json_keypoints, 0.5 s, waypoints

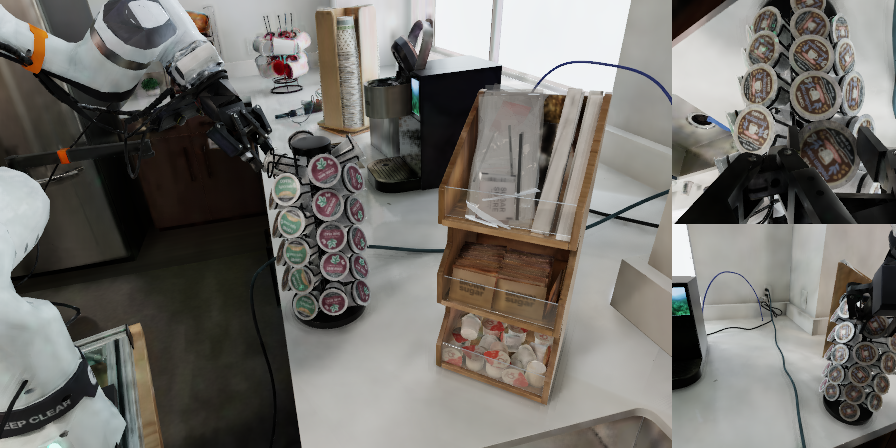R 394 197 295, 35 -43 -83, 76 65 -2, 47. Camera 200 -547 572, 34 80 -48, 89 -44 -9
{"arm": {"points": [352.3, 248.6, 395.0, 369.1, 174.9, 296.0, 419.8, 218.5, 294.7]}}

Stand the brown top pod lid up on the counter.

{"arm": {"points": [307.6, 278.3, 432.0, 320.0, 219.8, 324.1, 365.4, 253.6, 325.9]}}
